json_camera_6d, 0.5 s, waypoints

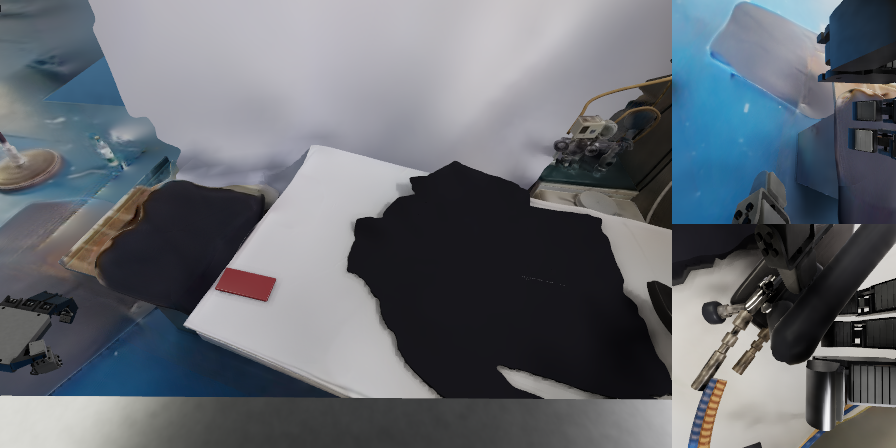R 844 203 693, -1 65 76, -95 23 -21, 21, tips -60 -76 128, -66 -109 132, -37 -113 120, -5 -90 64. L -625 258 702, -12 69 71, -41 -69 60, 85, tips -59 65 140, -76 159 130, -55 188 129, -11 105 32. Base. Camera 775, 0 -64 -76
{"right": {"position": [0.844, 0.203, 0.693], "rotation": [0.307, 0.728, -0.614, -0.952, 0.227, -0.206], "gripper": 0.021, "thumb": [-0.060, -0.076, 0.128], "index": [-0.066, -0.109, 0.132], "middle": [-0.037, -0.113, 0.120], "ring": [-0.005, -0.090, 0.064]}, "left": {"position": [-0.625, 0.258, 0.702], "rotation": [-0.905, 0.214, -0.368, -0.408, -0.687, 0.602], "gripper": 0.085, "thumb": [-0.059, 0.065, 0.140], "index": [-0.076, 0.159, 0.130], "middle": [-0.055, 0.188, 0.129], "ring": [-0.011, 0.105, 0.032]}, "base": [0.000, 0.000, 0.000]}

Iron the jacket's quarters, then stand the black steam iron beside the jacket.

{"right": {"position": [0.828, 0.200, 0.695], "rotation": [0.355, 0.704, -0.615, -0.935, 0.274, -0.226], "gripper": 0.000, "thumb": [-0.060, -0.076, 0.128], "index": [-0.066, -0.110, 0.132], "middle": [-0.036, -0.112, 0.119], "ring": [-0.006, -0.090, 0.064]}, "left": {"position": [-0.625, 0.258, 0.703], "rotation": [-0.905, 0.215, -0.367, -0.408, -0.686, 0.603], "gripper": 0.087, "thumb": [-0.058, 0.066, 0.140], "index": [-0.075, 0.159, 0.130], "middle": [-0.055, 0.187, 0.129], "ring": [-0.011, 0.105, 0.032]}, "base": [0.000, 0.000, 0.000]}
